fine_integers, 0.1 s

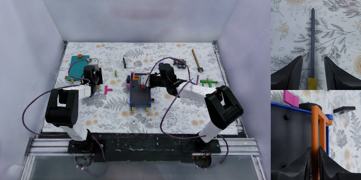R 350 -4 127, 38 82 -43, 77 -2 63, 9. L 415 283 58, 85 2 -53, 2 -100 0, 29. Camera -194 36 937, 50 1 -86, 0 -100 -1
34971,-370,12650,-14372,-20483,-15580,903,41515,28270,5814,-27350,-311,-15176,2941

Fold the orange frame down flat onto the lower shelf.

33941,118,10126,-14433,-20081,-14636,606,41515,28270,5814,-27350,-311,-15176,2964
